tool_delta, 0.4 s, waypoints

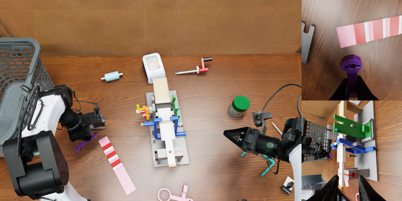R 252 666 233, -76 46 46, 54 84 3, 27. L -256 781 266, 20 97 -16, 42 -23 -88, 11. Camera 866, -1 88 48, 100 1 0

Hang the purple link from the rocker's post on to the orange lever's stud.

R500500500500500500501 L572519476496544522489
